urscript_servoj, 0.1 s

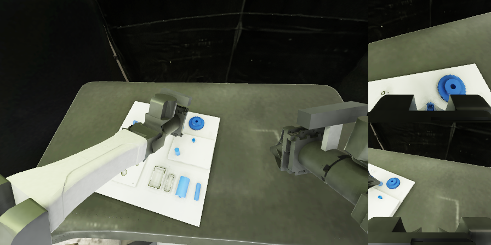R joints -3 67 53 -24 -10 -8, 332 -248 160, 78 12 -62, 16 -99 1, 30. L joints -26 120 80 1 0 0, 484 17 33, 69 -33 -64, -43 -90 0, 12. Camera 189 -28 543, 51 5 -86, 1 -100 -5
servoj([-0.0595, 1.1778, 0.9165, -0.4202, -0.1682, -0.1436]) # right
rq_move(150) # right
servoj([-0.4518, 2.0937, 1.3893, 0.0120, -0.0027, 0.0018]) # left
rq_move(214) # left

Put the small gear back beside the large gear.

rq_move(152) # right
servoj([-0.4487, 2.0885, 1.3921, -0.0108, 0.0007, 0.0008]) # left
rq_move(255) # left
